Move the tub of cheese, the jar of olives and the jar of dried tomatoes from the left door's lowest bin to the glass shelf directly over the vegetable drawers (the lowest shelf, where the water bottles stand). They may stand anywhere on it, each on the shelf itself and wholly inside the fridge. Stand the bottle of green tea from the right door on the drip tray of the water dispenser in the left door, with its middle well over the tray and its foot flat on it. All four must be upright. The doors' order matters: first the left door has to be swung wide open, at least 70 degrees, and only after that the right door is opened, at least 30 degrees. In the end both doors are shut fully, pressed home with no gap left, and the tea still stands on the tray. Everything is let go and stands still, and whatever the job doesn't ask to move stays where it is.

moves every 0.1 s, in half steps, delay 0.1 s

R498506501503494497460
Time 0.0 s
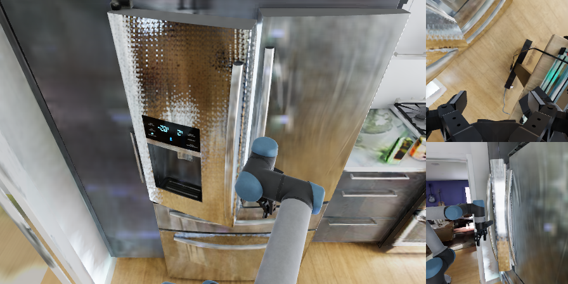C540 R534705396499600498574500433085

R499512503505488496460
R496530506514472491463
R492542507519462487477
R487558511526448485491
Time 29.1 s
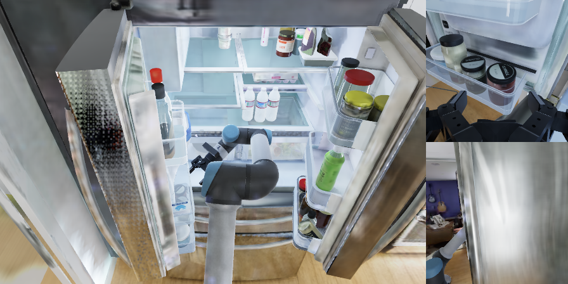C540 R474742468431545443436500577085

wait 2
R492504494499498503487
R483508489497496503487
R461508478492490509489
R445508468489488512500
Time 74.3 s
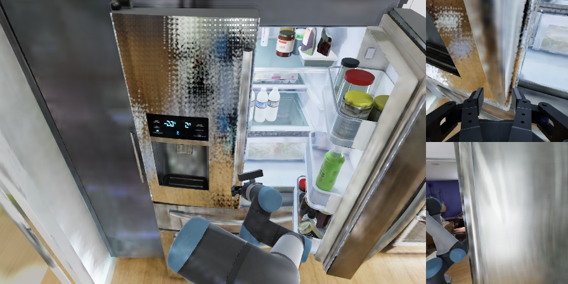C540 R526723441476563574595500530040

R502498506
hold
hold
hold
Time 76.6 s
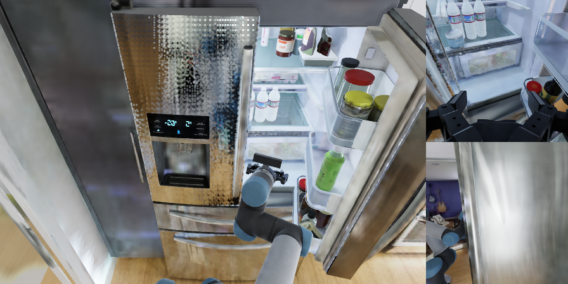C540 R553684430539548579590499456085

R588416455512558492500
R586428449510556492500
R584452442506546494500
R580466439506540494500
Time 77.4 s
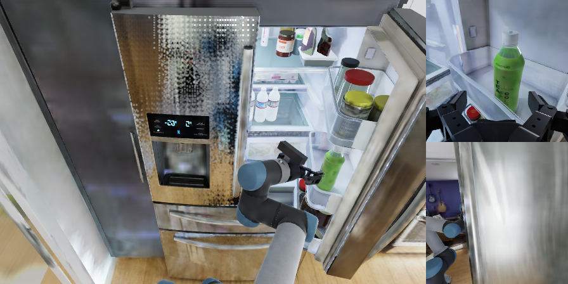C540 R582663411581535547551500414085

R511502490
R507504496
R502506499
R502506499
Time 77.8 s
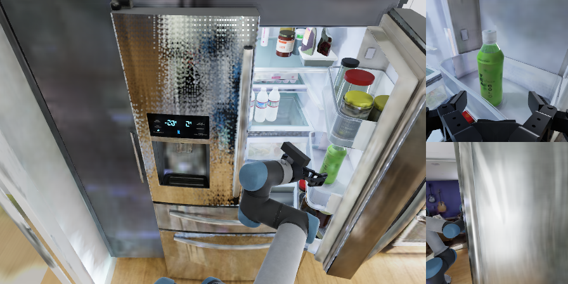C540 R584663410582534546549500413085

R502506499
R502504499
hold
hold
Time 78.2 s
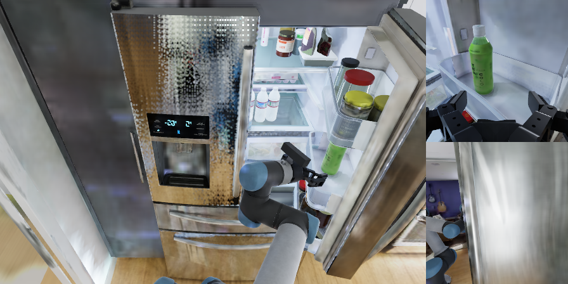C540 R584663409582534546549500413085

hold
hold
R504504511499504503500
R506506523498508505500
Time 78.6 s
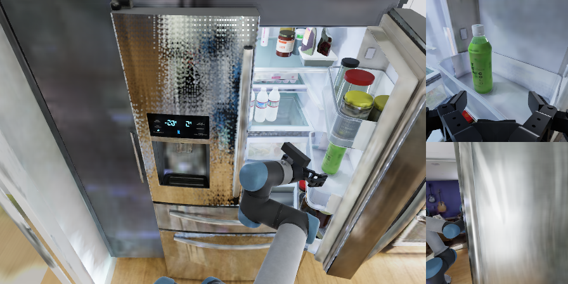C540 R584664410582534546548500413085

R514508554495520510500
R518510576494530513500
R524512600495538516500
R523514604496540518500
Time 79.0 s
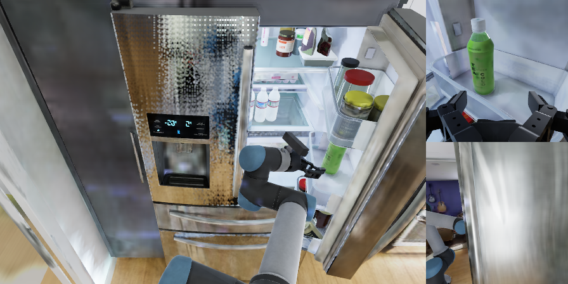C540 R587666420585541532536499407085

R522510594497534516500
R517508579498528513500
R511504551499518509500
R505502534500512506500
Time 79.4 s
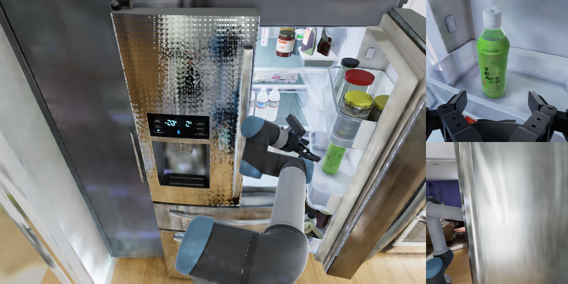C540 R591668436585550513515499401085

R501498515
R499498509
R497496503
R497496503
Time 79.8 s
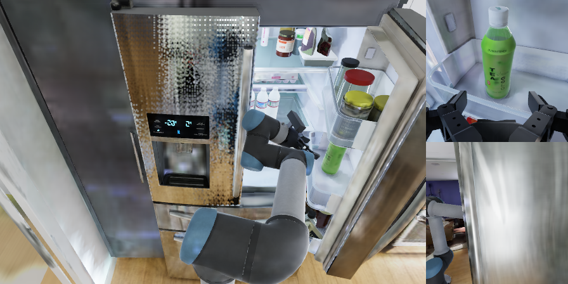C540 R592669438585552509511499401085

R497496503
R499496503
R498496501
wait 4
R515502501
R530506502
R561516506
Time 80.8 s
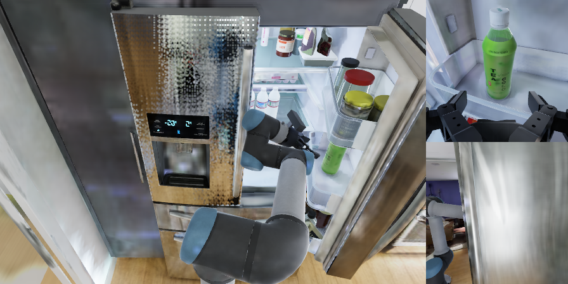C540 R593669439585552510512500401085

R580526506
R585530507
R576528506
R561524506
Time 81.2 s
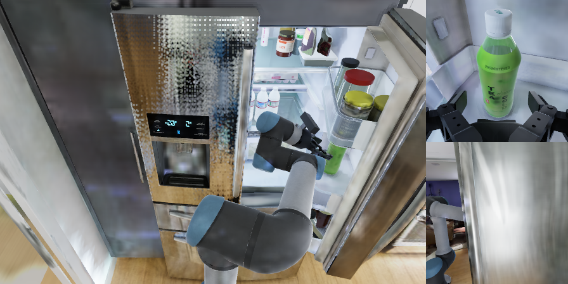C540 R606672440585552510512500401085

R554520505
R541514503
R537512502
R522508501500500500460
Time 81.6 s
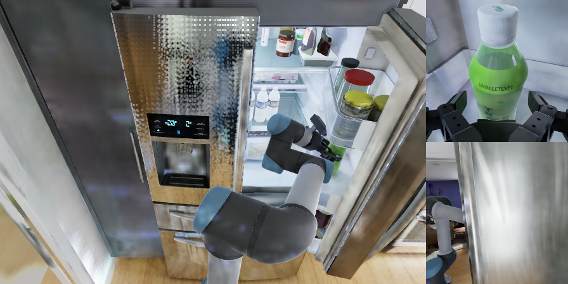C540 R615675441585552510512500401085

R511506501500500500460
R502504499500500500460
R502506499498500501460
R502506499498500501460
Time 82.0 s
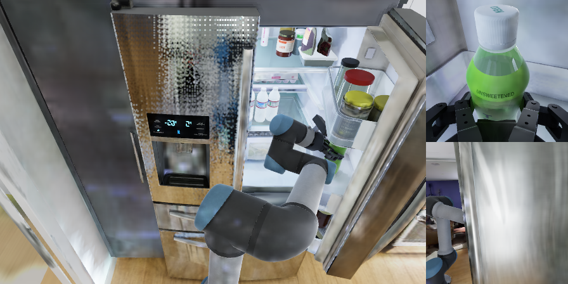C540 R616675441585551510512501401055

R502506499498500501460
R502506499498500501460
R502506499498500501460
R502506499
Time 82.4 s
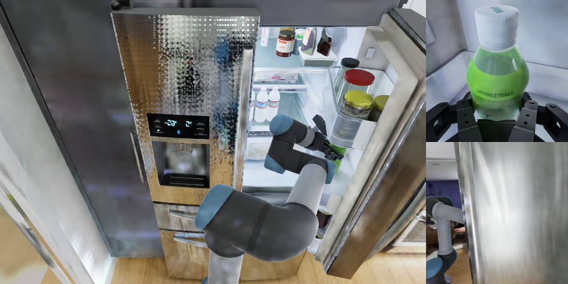C540 R617675441585551510512500401053

R502506499
R502506499
R502506499
R502506499
R502506499
R502506499
R499496498
R499488498497502499490
R484482491489502491490
R468478486483504482490
R449466480469500472490
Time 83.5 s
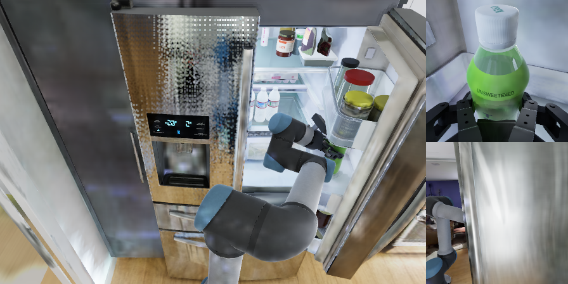C540 R615673440587549507511496401053

R439456476461496467490
R442442480456484464490
R449436486457474468490
R455430492460466469490
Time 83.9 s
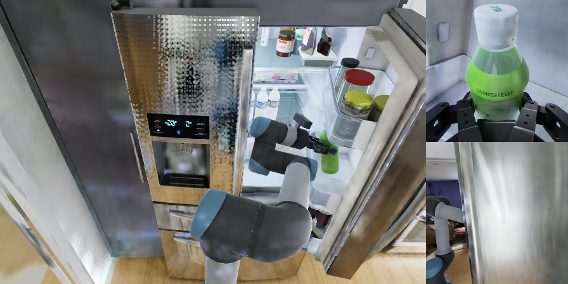C540 R605665437595532502513470406053

R453430493462466471490
R442434492478464472490
R431440490492462477490
R412454490518458490490
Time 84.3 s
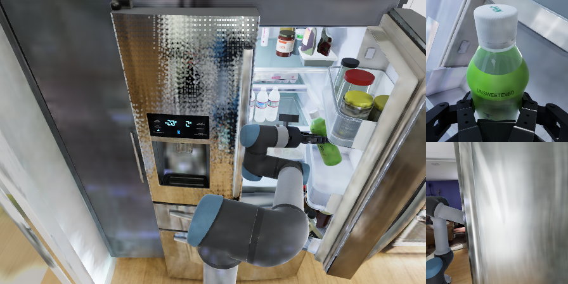C540 R594652436596515522527448419053

R403464489534458499490
R401474489544458510490
R408478489543462515490
R423484491535468516490
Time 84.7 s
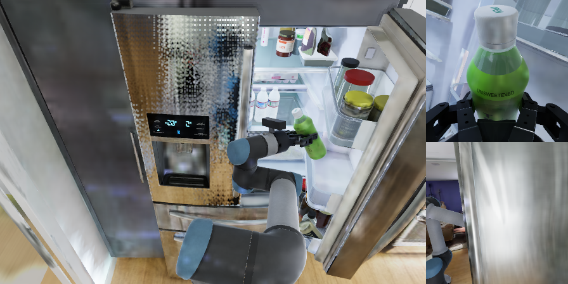C540 R579647435588510546547464419053

R436486492528474514490
R458488493518482509490
R471490495513488508490
R486494496508494504490
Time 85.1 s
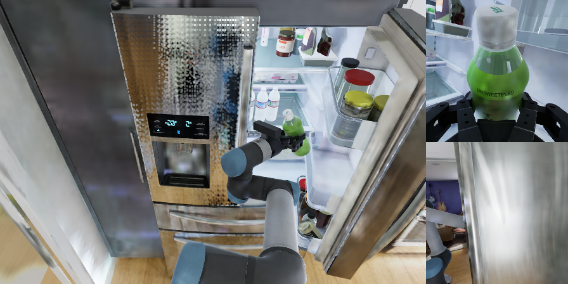C540 R569646434579508561561481423053

R494496496
R499496496
R499496496
R499494496
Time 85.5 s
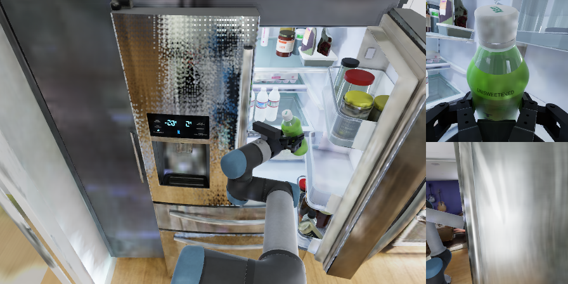C540 R568646434578508562563483424053

R499494496
R499496496
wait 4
R489506498500498500490
R480514496501494502490
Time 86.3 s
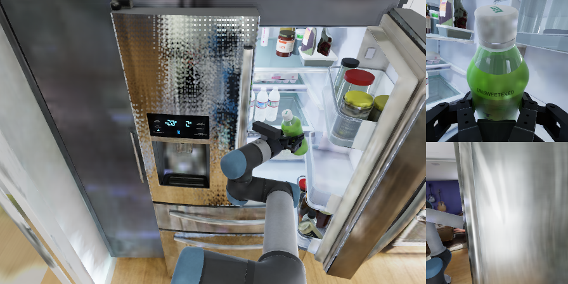C540 R568645433578508562563484424053

R450534490500486506490
R431546484501482510490
R399566477501474515490
R385576474500470519490
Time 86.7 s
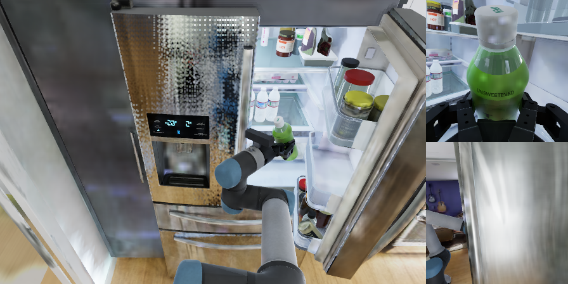C540 R558652431572511569570487430053

R373586474498464520490
R373588476496464520490
R372590489495462516490
R372590502493458515490
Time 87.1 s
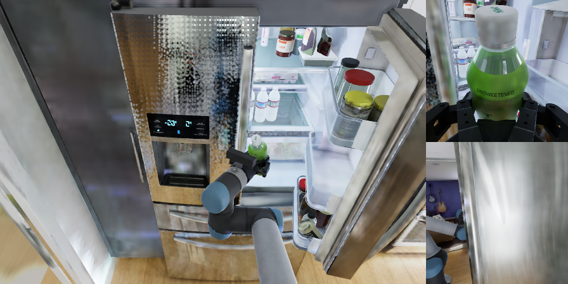C540 R535667427553519583585496447053

R376592526491452510490
R380594543488448508490
R384596557485450505490
R387596560484454503490
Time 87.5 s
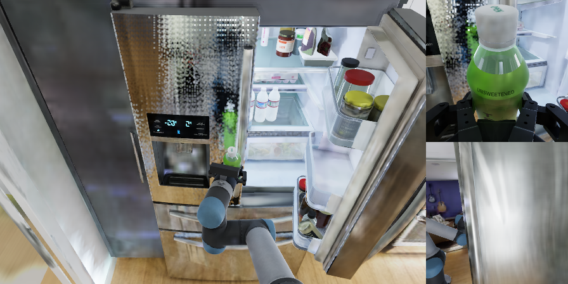C540 R513684432524527593597500475053

R389598559482460502490
R389598559482466502490
R389596557481472500490
R389596557480474498490
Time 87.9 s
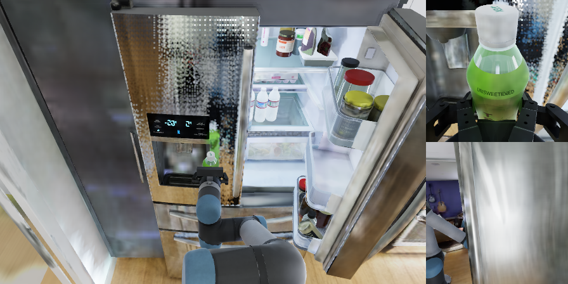C540 R492702442500538592600501499053

R398588554482476498490
R407582551482478498490
R429564552487484498490
R442550554490488497490
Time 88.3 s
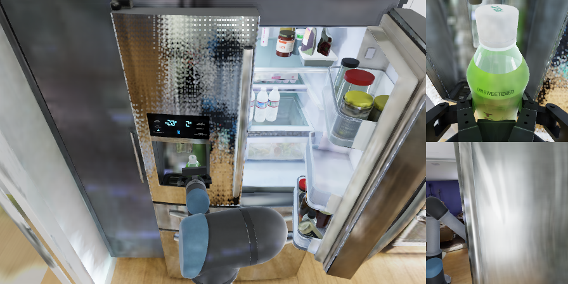C540 R475717452488548587599500514053

R459532560495494498490
R469524564
R480514570
R484510571
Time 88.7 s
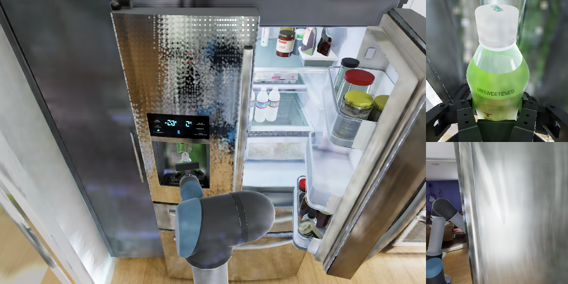C540 R467723463485551585598500517053

R487508566
R488508557
R493510541
R496512527
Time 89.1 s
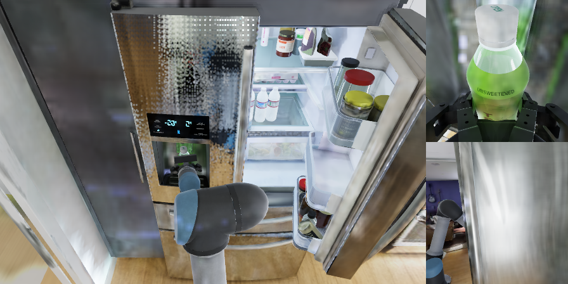C540 R465724474485551585598500518053

R498514513
R499512509
R500508506500498500533
R501506504500498500533
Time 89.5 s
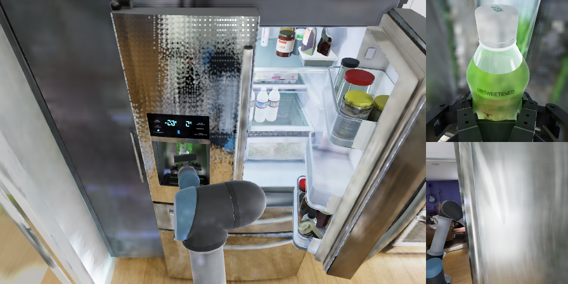C540 R464725476485551584598500518053

R501504504500500500533
R501504502500500500524
R501506502498500501513
R501506502
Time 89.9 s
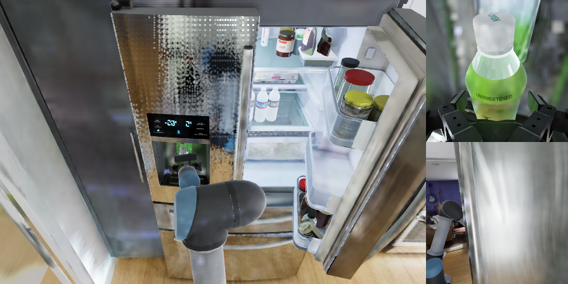C540 R464725476484551585598500518084

R503506501
hold
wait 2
R504500486
R505498471
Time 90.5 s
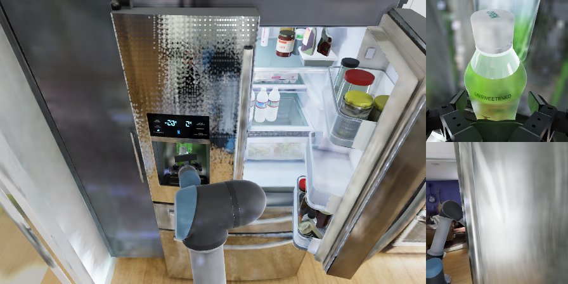C540 R465726476484552584598500518085

R510492437
R516488416
R522482404
R525480407499498498500
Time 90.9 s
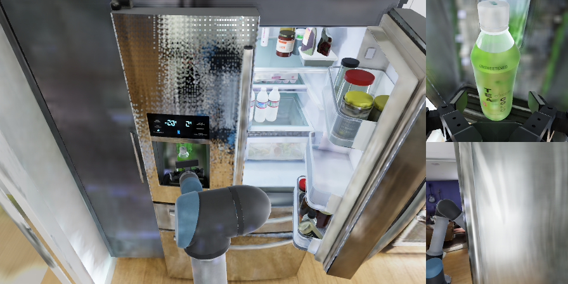C540 R467725463484552584598500518085

R544474424495496498460
R561468437490494497460
R594456447484492497463
R611448443482490496478
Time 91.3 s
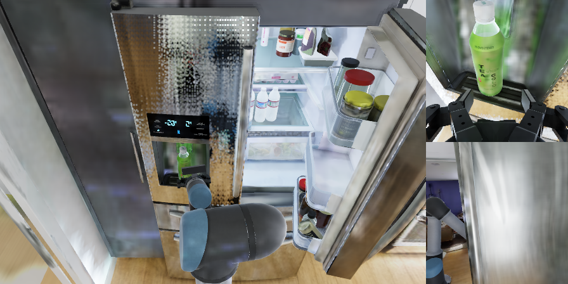C540 R476721452483556581598500521060

R630442441479488494492
R631442438479488494500
R635440437479486494500
R633440437479486494500
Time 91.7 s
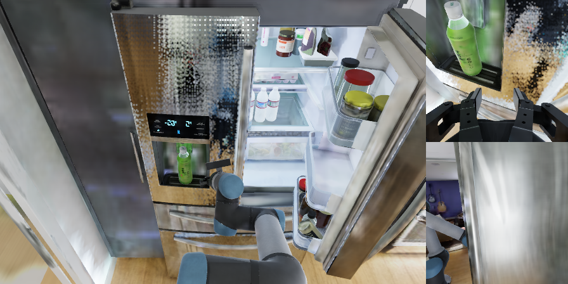C540 R499711441479568571596500528045

R634438439480486492500
R634438439480488490500
R632438434482488491500
R628436431482490491500
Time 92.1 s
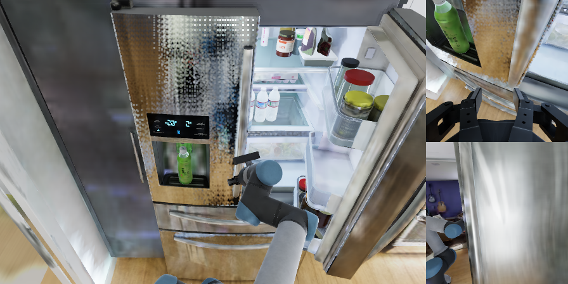C540 R524701429477578559593500536045

R618434417490492495500
R609430410494494496500
R593428394502498499500
R582426387504500501500
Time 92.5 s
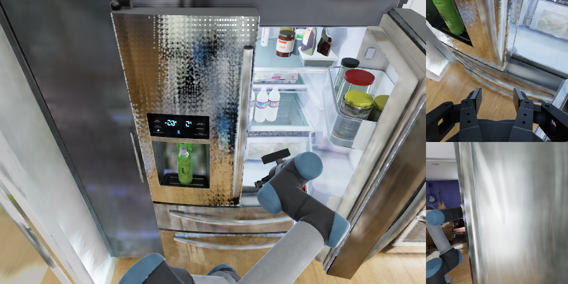C540 R548688412476582551591501541045

R573426380510502503500
R571426380511502502500
R573428380511502502500
R575430381511504502500
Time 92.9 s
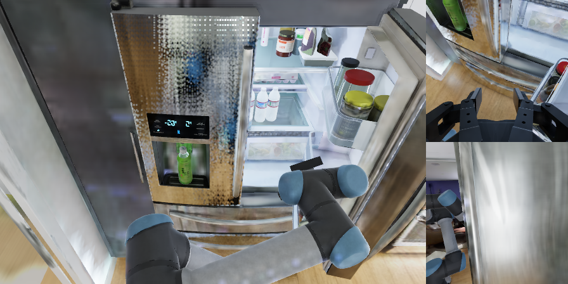C540 R560676392475579556592501540045

R589436391512506504500
R603442399515506506500
R621454416515508507500
R631462425515510507500
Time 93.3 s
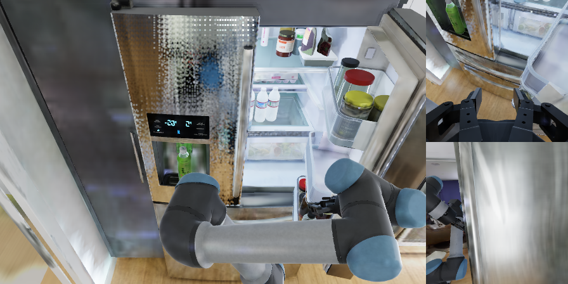C540 R580664370475572564593501536045

R640470439515512507500
R644472444518510509500
R649472453518512509500
R650470457517512507500
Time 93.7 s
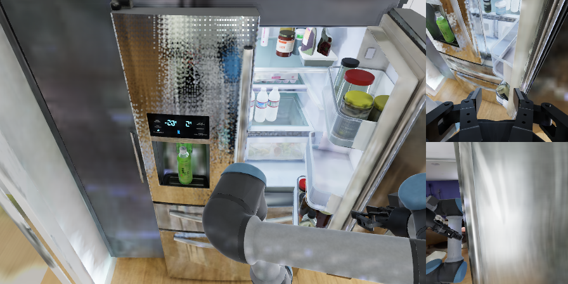C540 R603659360476565572595503530045

R649464478514514504500
R647458498513516500500
R631458518508516497500
R614460524507514496500
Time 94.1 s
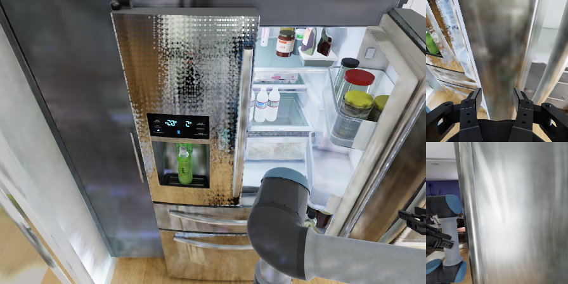C540 R631652357482558580598502521045

R583468533503510497500
R564474537503506497500
R536484551500500500500
R521488562500496500500
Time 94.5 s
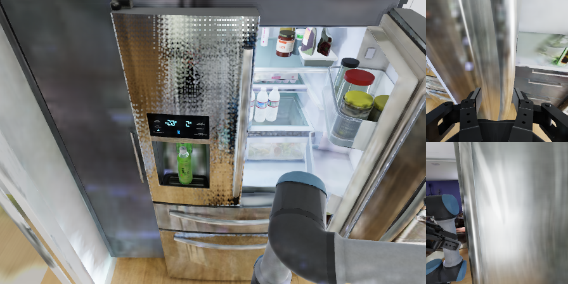C540 R646647363488556582599500515045

R507492557
R504494541498496501500
R501496521
R499498511
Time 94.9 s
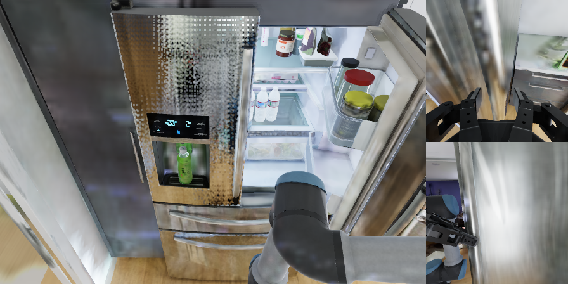C540 R648646371486556581599500517045

hold
hold
R496498501500500500490
R492498501500500500490
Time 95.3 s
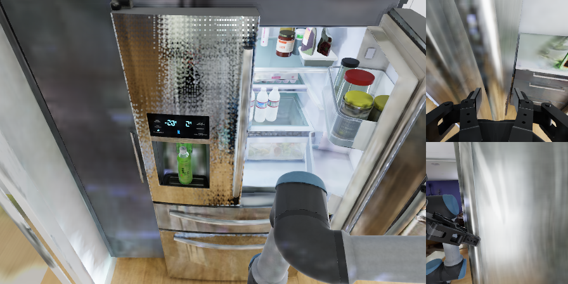C540 R648646372485557581598500518044

R489498499500500500491
R487500498
R482498498499502498500
R478496497
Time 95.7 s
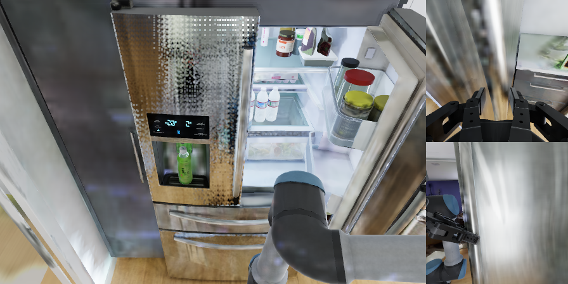C540 R647645372485557581598500518035

R468490498497506499500
R459488497496506499500
R442484499491508499500
R434482499491508499500
